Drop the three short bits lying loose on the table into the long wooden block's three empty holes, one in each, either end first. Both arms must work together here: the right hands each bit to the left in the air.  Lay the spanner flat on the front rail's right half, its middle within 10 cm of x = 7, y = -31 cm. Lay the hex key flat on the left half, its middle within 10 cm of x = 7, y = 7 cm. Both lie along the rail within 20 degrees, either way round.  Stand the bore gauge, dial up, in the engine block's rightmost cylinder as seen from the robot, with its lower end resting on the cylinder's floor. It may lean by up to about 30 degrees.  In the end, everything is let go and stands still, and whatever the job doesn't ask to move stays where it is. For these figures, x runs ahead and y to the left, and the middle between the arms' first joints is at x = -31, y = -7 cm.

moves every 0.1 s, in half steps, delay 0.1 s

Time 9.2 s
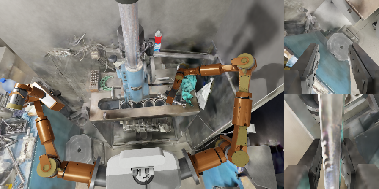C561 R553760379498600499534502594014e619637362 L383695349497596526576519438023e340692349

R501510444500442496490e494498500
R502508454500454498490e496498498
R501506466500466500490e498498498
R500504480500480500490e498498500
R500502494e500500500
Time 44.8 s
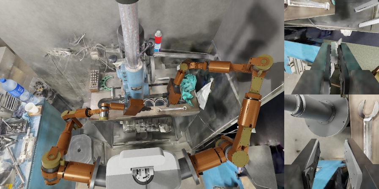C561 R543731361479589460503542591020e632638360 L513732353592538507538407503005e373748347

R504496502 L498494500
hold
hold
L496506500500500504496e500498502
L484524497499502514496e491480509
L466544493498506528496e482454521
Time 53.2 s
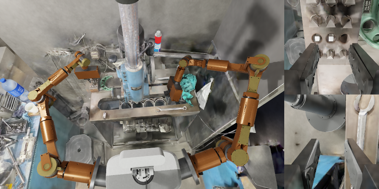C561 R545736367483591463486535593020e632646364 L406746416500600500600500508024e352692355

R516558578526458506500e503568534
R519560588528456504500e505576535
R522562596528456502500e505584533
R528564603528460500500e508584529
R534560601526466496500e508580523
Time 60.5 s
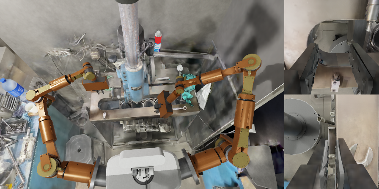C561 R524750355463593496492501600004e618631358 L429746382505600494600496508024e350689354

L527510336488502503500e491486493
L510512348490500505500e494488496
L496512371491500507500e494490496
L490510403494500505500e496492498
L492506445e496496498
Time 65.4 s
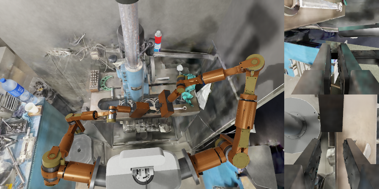C561 R527746355464593495491502600018e622632358 L522746354592538507538408502005e378754344

R523472508474500496500 L490478497
R526476506470500496500 L490478497
R526478506470500494500 L490478497
R526478506468500493500 L490478499
R527478508468500493500 L490480499
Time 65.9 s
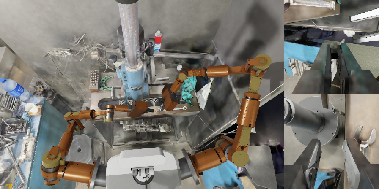C561 R534739357469590470491529595018e631640361 L519740354592538507538408502005e377751346

R528480506468500493500 L490480497e500502498
R526478506468500493500 L490478497e502504498
R526478506468498493500 L490478497
R526478506468498493500e506558529 L488480497
R514488503480500496500e508544521 L494488498
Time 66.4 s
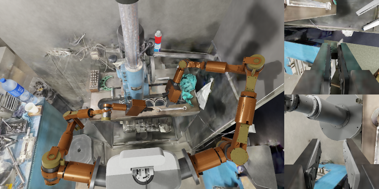C561 R541732359475578443493557582018e632649366 L516735353592538507538408502005e376749347

hold
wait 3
L496506500500500502496e496496502
L484520497499502512496e489480509
L468538495498504526496e482458521
L448552496497506536496e474436528
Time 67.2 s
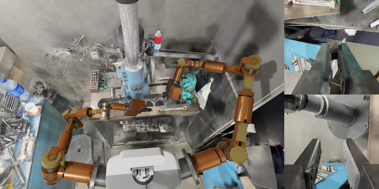C561 R541733359475578442494558581018e632653368 L513739352588547506547412503005e373743349

L426560496496506544496e463418531
L400562496496506552496e459402531
L376556496495506558496e456390527
L356544496493504560496e452382520
L344526495493502560496e453382510
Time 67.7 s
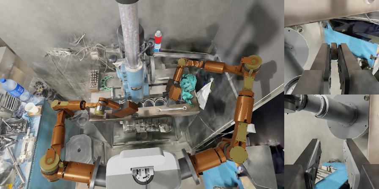C561 R541733359475578442494558581018e632653368 L484755350555583497583445504005e363719355

L338510493493500558496e454388500
L339492485490498553496e454392492
L347478482490498547496e457402486
L369468477491498539496e463416483
L391468477489498533496e469432481
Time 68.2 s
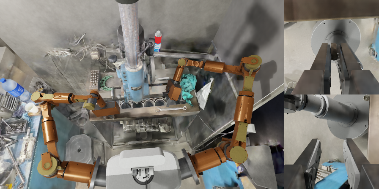C561 R541733359475578442493558581018e632653368 L442753345511599489599490508005e352694355

L419472481492500523496e477452484
L455482490495500514496e485472489
L486492497e496490496
hold
hold
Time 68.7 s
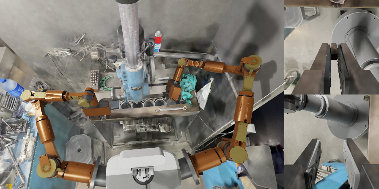C561 R541733359475578442493558581018e632653368 L431749343500599484600502509005e348685352

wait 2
L503498512502500498496e498502500
L509494543504500496496e502504500
L511490583506500495496e506504504
L510486621508500495496e509508507
L500486644510500495496e513510509
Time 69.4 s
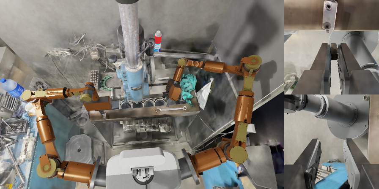C561 R541733359475578442493558581018e632653368 L433747360503599489600498508005e349686353

L485486659510500497496e515510509
L467488666510498499496e515510509
L447492656510498501496e515512509
L433498637508498505496e513512507
L426502618504498504496e515510507
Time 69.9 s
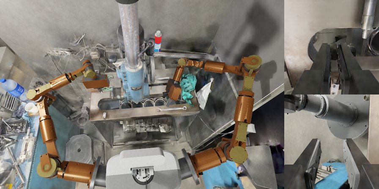C561 R541733359475578442493558581018e632653368 L420744405503600499600497507005e353689355

L430502593504498504496e511510507
L443504566502498506496e510508505
L465502535e508504505
L487500513e502502500
hold
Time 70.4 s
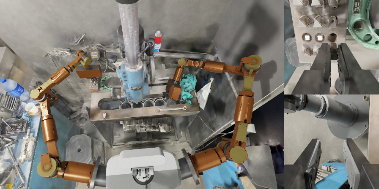C561 R541733359475578442493558581018e632653368 L409744417500600500600500508005e355691356

hold
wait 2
L502508500
L502514500
L500514498
L500510500
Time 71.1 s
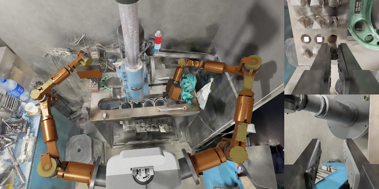C561 R541733359475577442493558581018e632653368 L410746416500600499600500508005e355692356

L500508500
L502510500
L500510500
L500508500
L500508500
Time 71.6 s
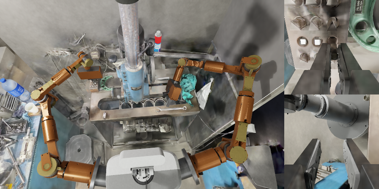C561 R541733359475577442493558581018e632653368 L410748416500600499600500508005e355693356

L500508500
L500506500
L500504500
L500504500
L498504500
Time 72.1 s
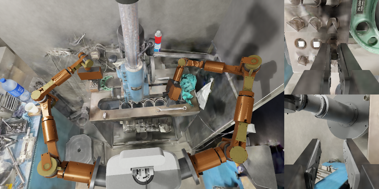C561 R541733359475577442493558581018e632653368 L410750416500600499600500508005e355693356

L500506500
L500506500
L500506500
L500504500
L500504500
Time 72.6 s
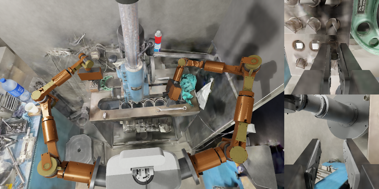C561 R541733359475577442493558581018e632653368 L410751416500600499600500508005e355694356

L500506500
L500506502
L500504500
L500504500
hold
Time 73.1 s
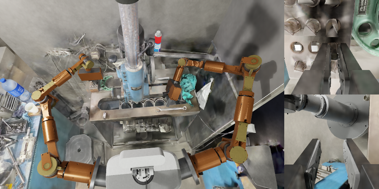C561 R541733359475577442493558581018e632653368 L410752416500600499600500508005e355695356

hold
hold
hold
L500498500500500500520
L500498500500500500520
L500496500500500500508
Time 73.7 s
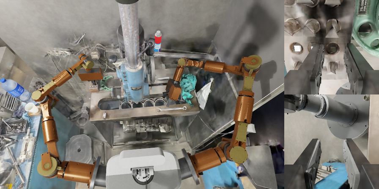C561 R541733359475577442493558581018e632653368 L410752416500600499600500508024e355694356

L500492500
L500458494
L501426488
L502448494
L502486500
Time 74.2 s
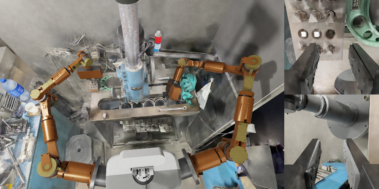C561 R541733359475577442493558581018e632653368 L411742415500600500600500507024e355691356

L498500500
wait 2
R497504508504500500500e500502502
R489516531510500501500e491508507
R479528561518500499500e481518514
R471536588526502500500e474528520
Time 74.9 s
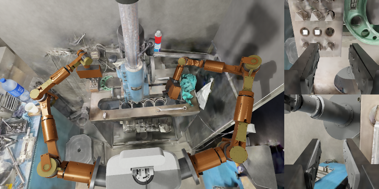C561 R539735366475582448494552585018e630655370 L411743415500600500600500507024e355690356

R463544611532502499500e466536523
R459548631536504499500e460544527
R459548641538506499500e456550527
R462550651538510497500e454558526
R466548654536512497500e450562526
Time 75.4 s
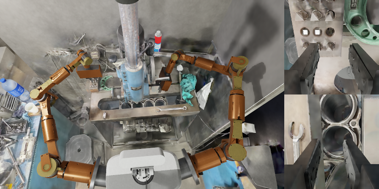C561 R529748402474595481499520598018e620667376 L411743415500600500600500507024e355690356

R474548648533514495500e452562522
R487544635529516494500e454560518
R496544618525516494500e463556513
R504542603521516494500e465552509
R510536581517512493500e473542506
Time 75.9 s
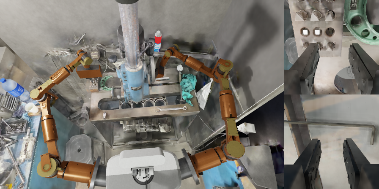C561 R526759438479597510514493599018e610681380 L411743415500600500600500507024e355690356

R509530557512510495500e480532504
R506518531506506498500e490518501
R503506510e494506502
hold
hold
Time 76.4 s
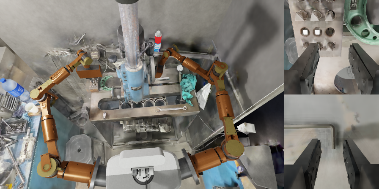C561 R528763446481597516518487598018e606686381 L411743415500600500600500507024e355690356

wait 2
R498504502
R498508504
R498508502
R500508502
R500506502
R500506502
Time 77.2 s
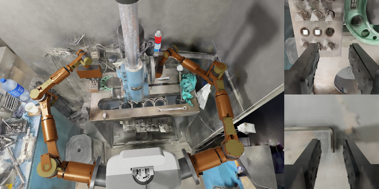C561 R527765446481597516518487598018e605687381 L411743415500600500600500507024e355690356

R500506502
R498506502
R500504502
R500504500
R500506500
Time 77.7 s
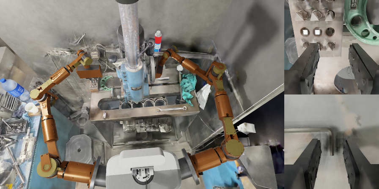C561 R527766447481597516518487598018e605688381 L411743415500600500600500507024e355690356

R500506500
R500504500
R500504500
R500504500
R500506500
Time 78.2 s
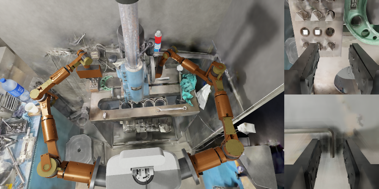C561 R527767447481597516518487598018e605689382 L411743415500600500600500507024e355690356

R500506502
hold
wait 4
R498500500
R500498500
R500500502500500500482
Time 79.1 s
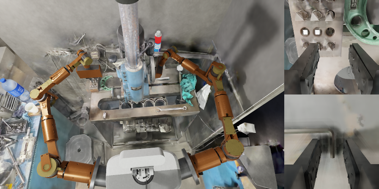C561 R527767447481597516518488598018e605689382 L411743415500600500600500507024e355690356

R500500502500500500482
hold
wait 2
R503476490500502498498
R508454481
R517442459502504494498
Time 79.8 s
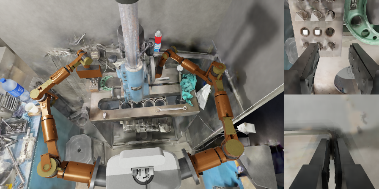C561 R526764444482597516518488598003e606686381 L411743415500600500600500507024e355690356

R527438440505508492498
R517462463504504494498
R507488493
hold
hold
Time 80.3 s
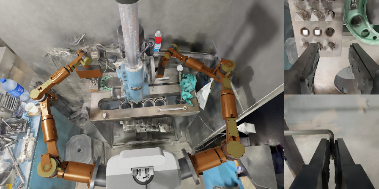C561 R531755437487597519521484596003e612678380 L411743415500600500600500507024e355690356

hold
R501498492e502496500
R504498470494502498498e504480496
R511496441488504495498e507462493
R521494415485506493498e513444487
R539496391479510488498e516430481
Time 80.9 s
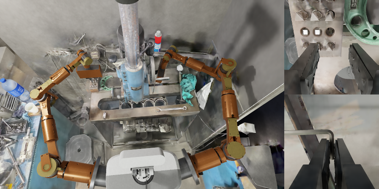C561 R533756425491599511524491597003e614671378 L411743415500600500600500507024e355690356

R564500373475518482498e520420474
R583498362472524480498e523416468
R606494356470530475498e527412460
R614488355470536474498e528414456
R618480357470540472498e528418454
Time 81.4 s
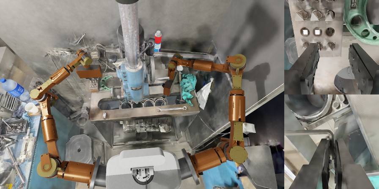C561 R557755387511598484548509587003e619650370 L411743415500600500600500507024e355690356

R613474363472544472498e528426452
R600474378476542474498e524436454
R578472402480536478498e519450459
R556476426485528485498e517464469
R532486456491516491498e510480481
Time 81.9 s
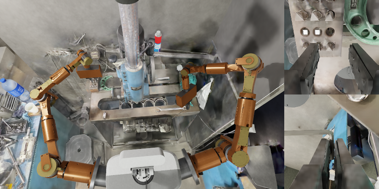C561 R582748357522588457578511562003e625635360 L411743415500600500600500507024e355690356

R511494483496506496498e503492492
hold
hold
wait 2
R490502497502500502498e496496500
R465508489508496505498e478490498
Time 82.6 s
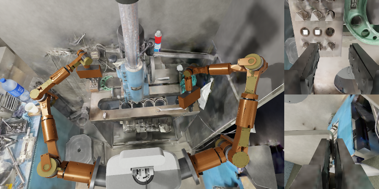C561 R582748355521587456580511560003e624632358 L411743415500600500600500507024e355690356

R432514476513492509498e456482496
R405520460517490513498e436476493
R392522441517488515498e423472488
R388524425517488517498e413470481
R395524413514488519498e410470475
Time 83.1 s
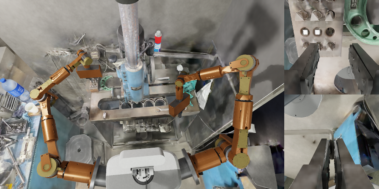C561 R558753342512595471573511567003e609627355 L411743415500600500600500507024e355690356

R408522402511488519498e410470469
R424520400507490517498e418474467
R445516409505492514498e430480468
R465512431503494510498e450486474
R481508458502496506498e469492485
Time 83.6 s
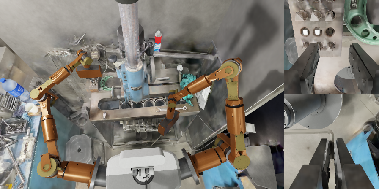C561 R540758318500597477566517573003e590621348 L411743415500600500600500507024e355690356

R493504485e489496493
hold
hold
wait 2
R494500505e496502502
R476504522504504496498e484508505
